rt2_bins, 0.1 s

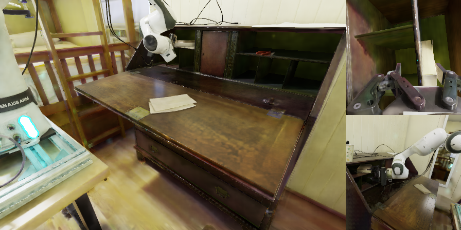R 857 50 130, 93 31 -19, 23 -10 97, 66. Camera -55 -653 285, 68 54 -49, 62 -79 -2

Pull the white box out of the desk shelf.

0 128 128 128 128 128 128 65
